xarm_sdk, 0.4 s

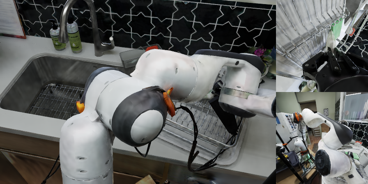R 634 175 112, 21 73 -65, -22 69 69, 14. Camera 1 -210 848, 37 57 -73, 84 -55 0
arm.set_servo_cartesian([634.2, 174.7, 112.4, 133.3, 17.7, 179.5])
arm.set_gripper_position(137)

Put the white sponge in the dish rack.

arm.set_servo_cartesian([632.1, 174.7, 114.3, 132.6, 17.5, 179.4])
arm.set_gripper_position(536)
